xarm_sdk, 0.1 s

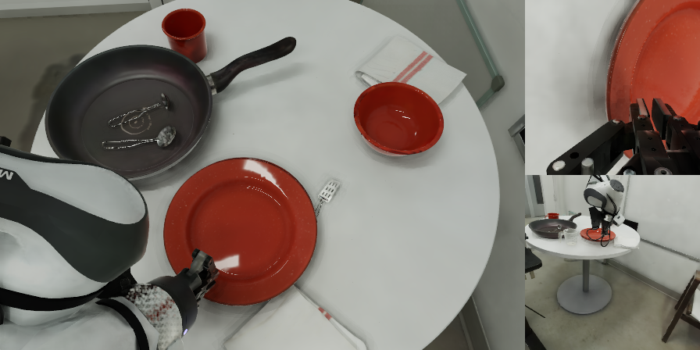R 626 -219 64, 29 44 -85, 46 71 53, 12. Camera 694 -344 640, 4 45 -89, 100 -7 1
arm.set_servo_cartesian([625.9, -219.2, 64.3, 148.0, 0.2, 146.7])
arm.set_gripper_position(119)

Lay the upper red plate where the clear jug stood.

arm.set_servo_cartesian([602.8, -237.5, 67.3, 147.7, -0.1, 147.3])
arm.set_gripper_position(221)
